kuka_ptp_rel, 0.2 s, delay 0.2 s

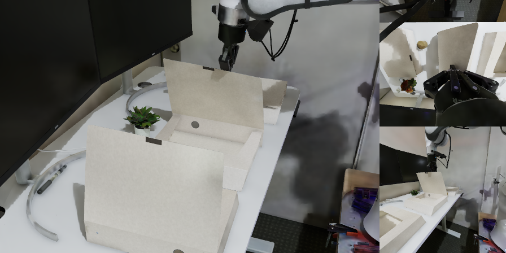R joints -1 -9 -1 -108 -2 104 1, 537 -21 264, 7 -3 -100, 1 100 -3, 0. Camera 242 1088 745, 30 -81 -50, -94 -35 1

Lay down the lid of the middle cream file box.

PTP_REL {A1 0.99, A2 0.22, A3 1.52, A4 -1.82, A5 0.00, A6 2.05, A7 2.66}
